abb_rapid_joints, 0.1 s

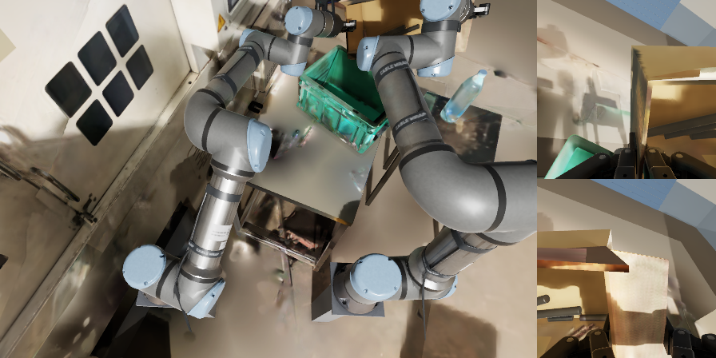R joints -85 -97 -89 -37 50 1, 685 -552 486, 61 -60 -52, -41 -80 44, 50. L joints -111 -143 -46 -25 66 -21, 835 -275 317, 57 -65 -51, -42 -76 50, 6. Camera -179 -29 1089, 46 2 -89, 4 -100 0
T_ROB_R: MoveAbsJ [-84.9,-97.2,-89.3,-37.3,49.7,0.6], vmax, fine, tool0;
T_ROB_R: g_MoveTo 49.7;
T_ROB_L: MoveAbsJ [-110.9,-143.0,-45.7,-24.8,66.3,-20.5], vmax, fine, tool0;
T_ROB_L: g_MoveTo 6.0;

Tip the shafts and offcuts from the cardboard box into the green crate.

T_ROB_R: MoveAbsJ [-85.0,-97.3,-89.3,-36.9,49.5,0.5], vmax, fine, tool0;
T_ROB_R: g_MoveTo 10.9;
T_ROB_L: MoveAbsJ [-111.0,-143.2,-45.3,-24.6,66.4,-20.5], vmax, fine, tool0;
T_ROB_L: g_MoveTo 0.0;
